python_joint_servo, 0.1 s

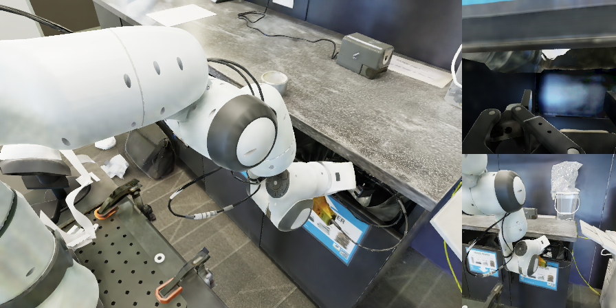R joints -3 95 -7 -69 11 231 3, 765 -133 -142, 89 -22 -39, 24 97 0, 79. Camera 86 -315 480, 49 55 -68, 74 -67 0
arm.servo_j([-0.048, 1.650, -0.117, -1.201, 0.195, 4.028, 0.061])
arm.gripper.move(0.079)

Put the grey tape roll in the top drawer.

arm.servo_j([-0.040, 1.644, -0.121, -1.212, 0.203, 4.023, 0.055])
arm.gripper.move(0.088)
